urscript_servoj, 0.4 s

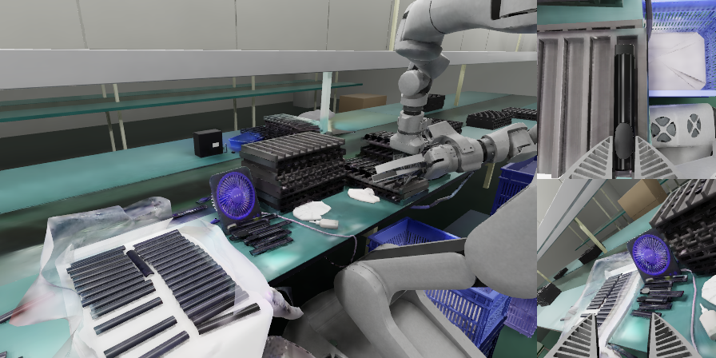R joints -131 -33 -10 -144 53 -23 4, 325 55 200, 62 74 -25, 46 -61 -65, 54. L joints 0 -25 107 -53 -60 62 -29, 415 -253 83, 6 -16 -98, -100 5 -7, 19. Camera -94 782 490, 71 -60 -36, -64 -77 0
servoj([-2.2931, -0.5722, -0.1736, -2.5207, 0.9169, -0.3979, 0.0748]) # right
rq_move(141) # right
servoj([-0.0009, -0.4411, 1.8650, -0.9198, -1.0559, 1.0809, -0.5071]) # left
rq_move(216) # left

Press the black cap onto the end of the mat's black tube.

rq_move(139) # right
servoj([0.0074, -0.4411, 1.8602, -0.9169, -1.0414, 1.0829, -0.5120]) # left
rq_move(228) # left
